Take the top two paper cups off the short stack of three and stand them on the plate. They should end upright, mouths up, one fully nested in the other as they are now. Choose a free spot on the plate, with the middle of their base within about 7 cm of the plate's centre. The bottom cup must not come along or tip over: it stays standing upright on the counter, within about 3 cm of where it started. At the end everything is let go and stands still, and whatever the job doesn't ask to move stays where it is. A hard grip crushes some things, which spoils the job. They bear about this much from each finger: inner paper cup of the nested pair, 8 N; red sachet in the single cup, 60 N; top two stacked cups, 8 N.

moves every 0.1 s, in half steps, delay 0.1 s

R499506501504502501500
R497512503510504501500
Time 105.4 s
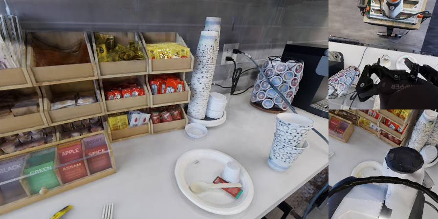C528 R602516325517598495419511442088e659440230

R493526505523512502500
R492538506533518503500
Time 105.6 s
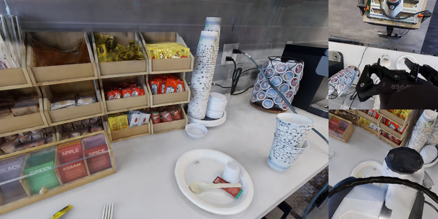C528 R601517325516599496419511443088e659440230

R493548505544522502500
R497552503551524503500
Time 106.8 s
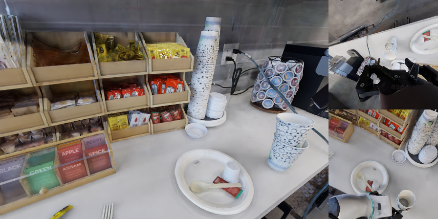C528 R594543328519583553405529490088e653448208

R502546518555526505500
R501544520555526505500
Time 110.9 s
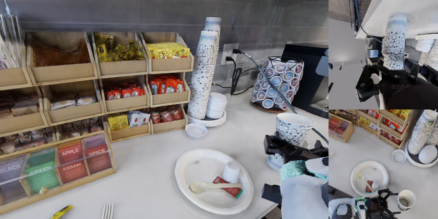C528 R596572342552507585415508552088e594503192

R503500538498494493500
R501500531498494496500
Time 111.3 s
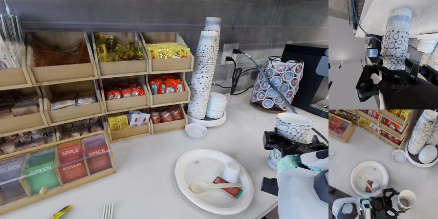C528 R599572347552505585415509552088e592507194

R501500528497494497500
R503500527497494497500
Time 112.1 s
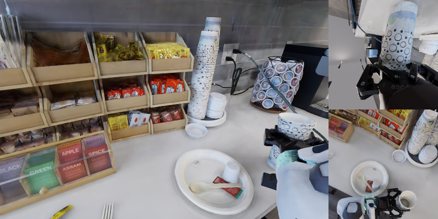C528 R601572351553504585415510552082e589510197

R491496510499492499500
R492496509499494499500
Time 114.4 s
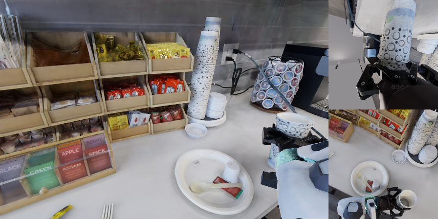C528 R600572353550504586414511550082e589510197

R503432497517500496500
R503410497517498502500
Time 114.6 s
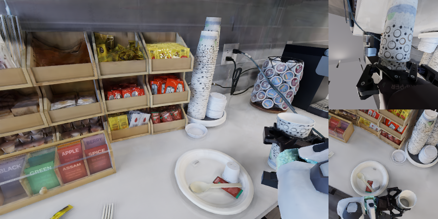C528 R600570352550502586414510550082e590511196

R503394497516500506500
R503388494513500509500
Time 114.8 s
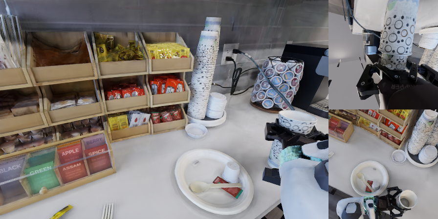C528 R600565352550499587414507550082e591511194

R503410494510500507500
R504432496506500505500
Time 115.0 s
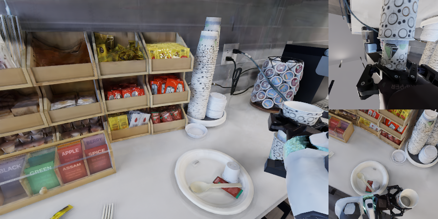C528 R600557352549497587413502550082e593510192

R504462496
R504478498
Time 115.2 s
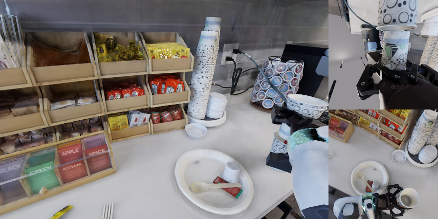C528 R600553351549496587413500549082e595509190

R503488500
R501490501
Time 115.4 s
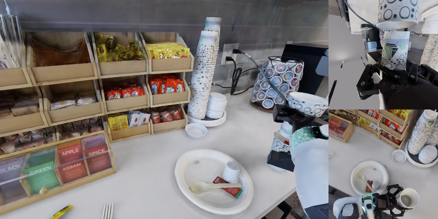C528 R600552351549496587413499549082e596509189

R500492500
R500492500
R500492500
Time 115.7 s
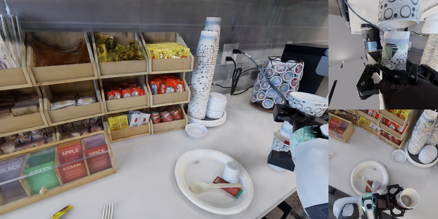C528 R600551351549496587413499549082e596509189

R500494500
hold
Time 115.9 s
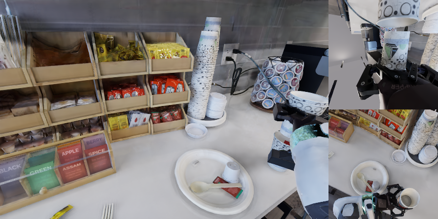C528 R600550351549496587413499550082e596508189

hold
hold
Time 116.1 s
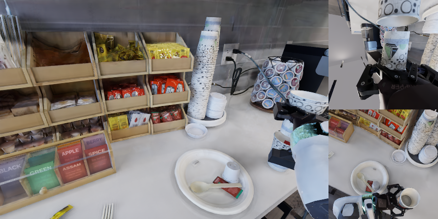C528 R600550351550496587413500550082e596508190

hold
hold
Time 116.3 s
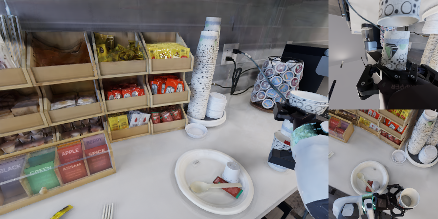C528 R600550351550497587413500550082e596507189

hold
R492500500
R482500499501496499500
R455500499501490499500
R429500500501484499500
R405500503500478500500
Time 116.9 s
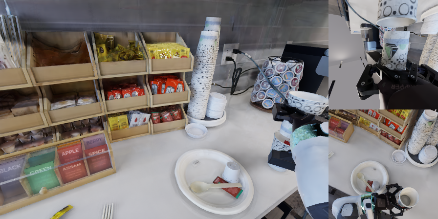C528 R598551351548497588412501548082e596507189

R395498504501476501500
R396496507503474500500
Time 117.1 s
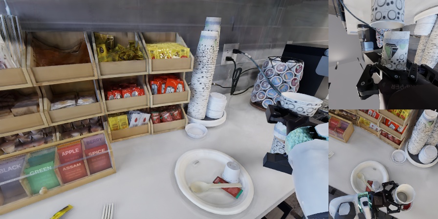C528 R592551350543498590410501543082e597507188

R394500509500474500500
R393504510500474500500
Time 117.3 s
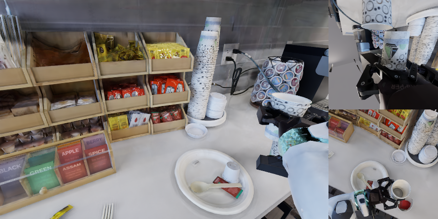C528 R584552350538500593407501538082e597507188

R392506512497472500500
R418502512500480500500
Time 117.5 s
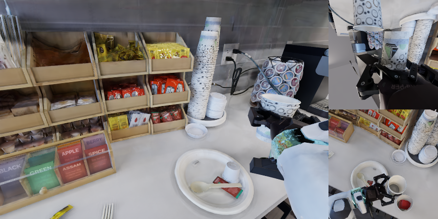C528 R577553350531502595405501531082e597507188

R420510513494480500500
R417518513489478500500
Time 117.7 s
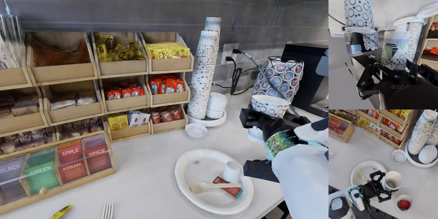C528 R571553349526504596403501526082e597508188

R406526514485476502500
R402534516480476501500
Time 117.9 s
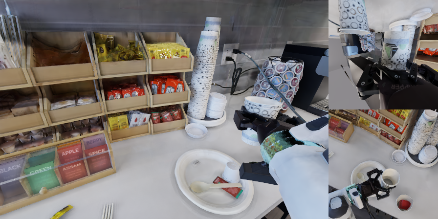C528 R566555349520507598402501520082e597507188

R399540516476476502500
R407542515476478502500
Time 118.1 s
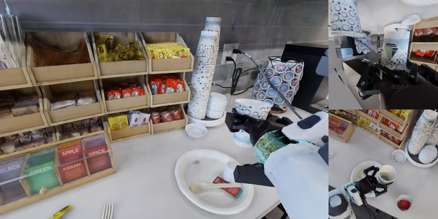C528 R559557349514512598401502514082e596507189

R413544515475480504500
R423544513476484502500
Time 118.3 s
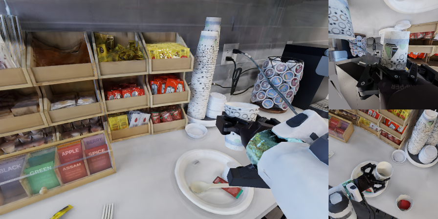C528 R552559349508517598400502507082e594506192

R433544511476486502500
R445536509482490502500
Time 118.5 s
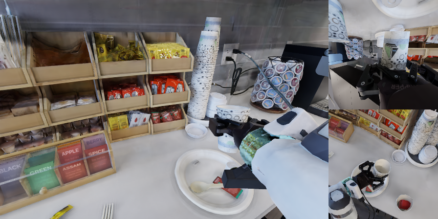C528 R547562350503523597400501503082e592505194

R457538509483494501500
R465538506486496501500
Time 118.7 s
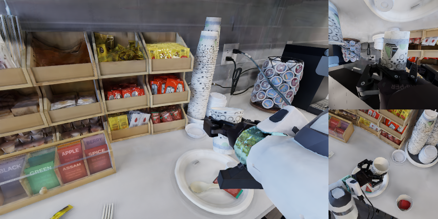C528 R544563350500527596400501500082e591503196

R471540506487498499500
R473540505489498500500
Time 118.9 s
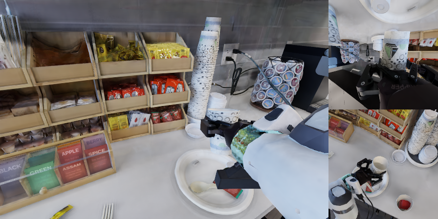C528 R542565350499529596400501499082e590501198

R475540507489498500500
R478536507490498499500
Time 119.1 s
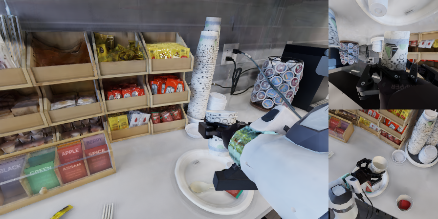C528 R541566350499531595400501498082e590501199

R480536507490500499500
R480536507490500499500
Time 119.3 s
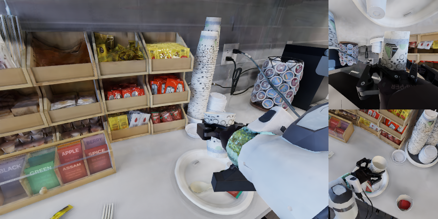C528 R540567350498532595400501498082e589500200

R482532505492500500500
R485528505493500499500
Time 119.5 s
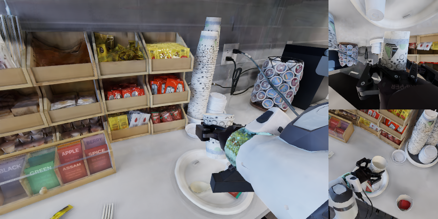C528 R539569350498533594400501498082e589500201

R489524506
R489522506
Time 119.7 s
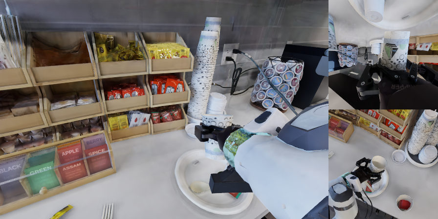C528 R539569350498534594400501498082e588499201

R490520507
R490520507
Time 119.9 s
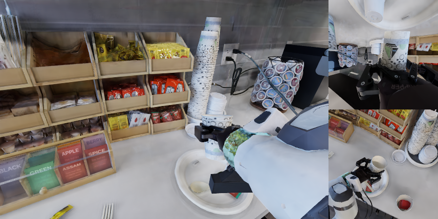C528 R539570350498534594400501498082e588499201

R492516506
R495512506
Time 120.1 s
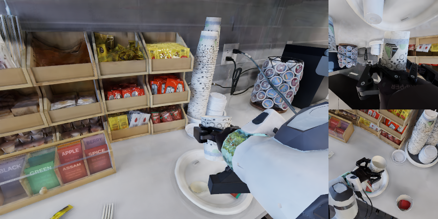C528 R538571350498535594400501497082e588499202

R497504503
R499500499
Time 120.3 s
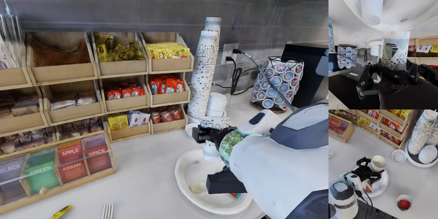C528 R537572351498536593400501498082e587499204

R501500496
R503500497
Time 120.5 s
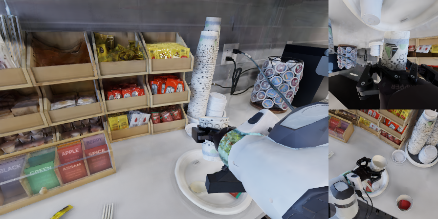C528 R537572351498536593400501498082e587499204

R503498497
R504498498
R504498498
R504498498
R504498498
R504498498
R504504498507502501500
R504510501510502501500
R503524506523502502500
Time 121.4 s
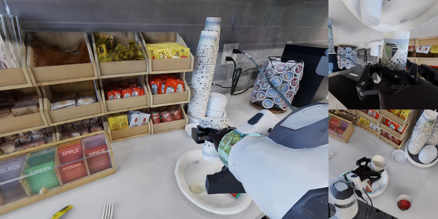C528 R537573351498536593400501498082e587499204

R503534511533500503500
R499534516537500504500
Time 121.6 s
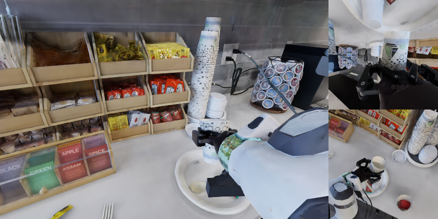C528 R538575350499535594400502498082e587501203

R494530519537498504500
R489520517531498504500
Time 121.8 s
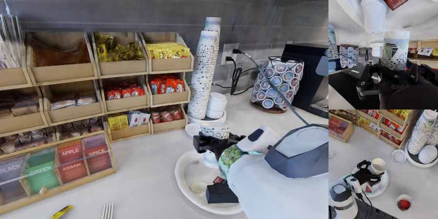C528 R539578350500529596400503499082e587508200

R487514518523496505500
R488510513514498505500
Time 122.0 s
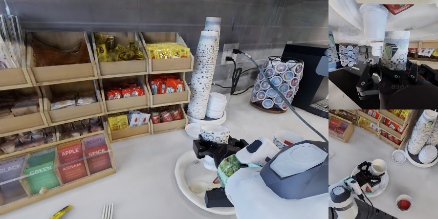C528 R539580351500524597400503499082e587516199

R489510509509498505500e497532503
R490510505505500507500
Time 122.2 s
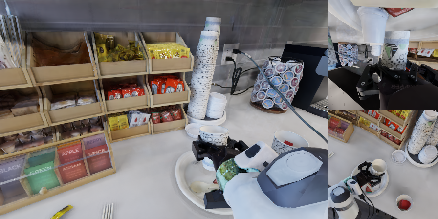C528 R539581351499521598400503499082e587519198

R492510500500500506500
R494512495497500506500
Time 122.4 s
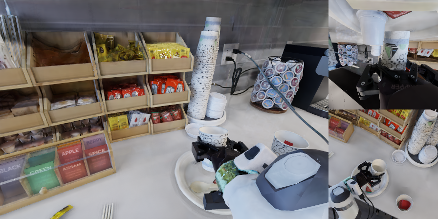C528 R538582351499521598400503498082e587520198

R495514490493500505500
R498516482490500505500
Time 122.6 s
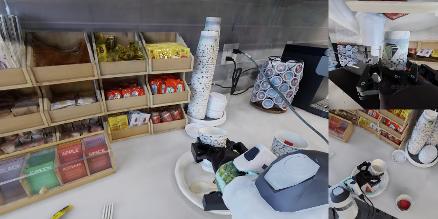C528 R538582351499521598400503498082e587519198

R499516475487500505500
R500514476487500505500e500450506
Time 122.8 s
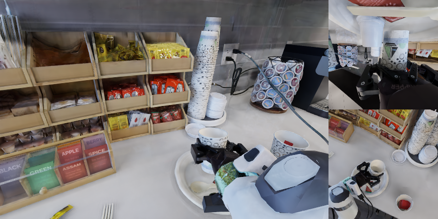C528 R538583350498523597400502498082e587518198

R503512476489502503500e500450506
R508512477487502505500
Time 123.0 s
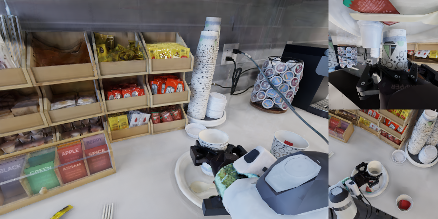C528 R537584348498525597400503497082e587516198

R509512478487504505500
R510510480489502503500
